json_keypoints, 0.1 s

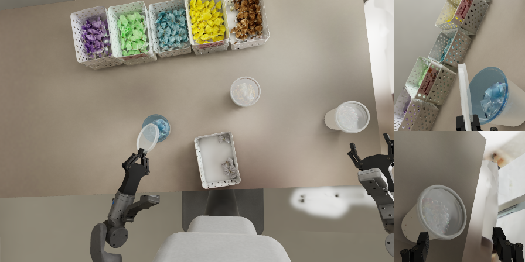R 273 -396 189, 89 1 -47, 33 -71 62, 72. L 245 249 143, 93 -29 -23, -35 -55 -76, 7. Camera 296 -3 860, 2 11 -99, 0 -99 -11
{"right": {"points": [167.2, -397.3, 244.7, 258.0, -363.9, 160.2, 288.7, -428.8, 217.6]}, "left": {"points": [133.1, 283.4, 170.2, 240.0, 241.3, 133.0, 249.5, 256.0, 153.3]}}

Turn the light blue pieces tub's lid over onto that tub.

{"right": {"points": [167.0, -397.2, 244.4, 257.9, -363.7, 159.9, 288.7, -428.9, 217.6]}, "left": {"points": [142.0, 283.6, 166.9, 249.7, 242.5, 132.0, 256.7, 251.8, 148.3]}}
